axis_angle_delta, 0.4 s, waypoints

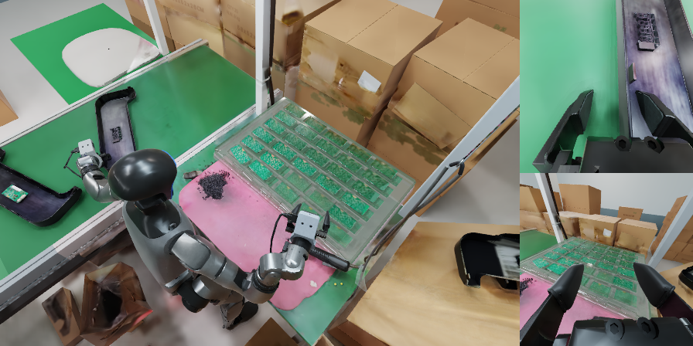R 296 -282 294, 92 38 -12, 39 -92 6, 69. L -10 552 17, 34 60 -72, 91 -40 10, 60. Camera -54 -431 1000, 39 40 -83, 71 -70 0

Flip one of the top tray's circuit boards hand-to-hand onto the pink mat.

right position: 0.1 0.7 -0.5; rotation: 0.86 0.03 0.51 7.0; gripper: 6.8
left position: 0.5 -0.2 4.9; rotation: 0.99 0.11 -0.04 0.2; gripper: 6.1
